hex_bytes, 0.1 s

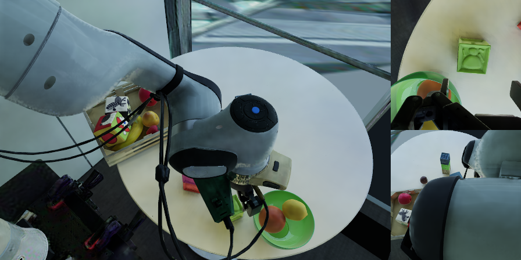R 107 626 254, 7 100 4, -41 0 91, 78. Camera 758, 0 81 59, 100 0 0

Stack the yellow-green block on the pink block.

7FD7F28E880D8508341CC
